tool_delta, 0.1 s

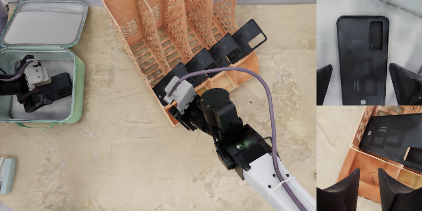R 45 619 76, -60 66 45, 60 0 80, 28. L -378 675 145, 55 81 21, 34 1 -94, 88. Camera 713, -2 99 13, 100 2 0

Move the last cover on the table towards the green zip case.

R500500500500500500499 L500500500500500500501
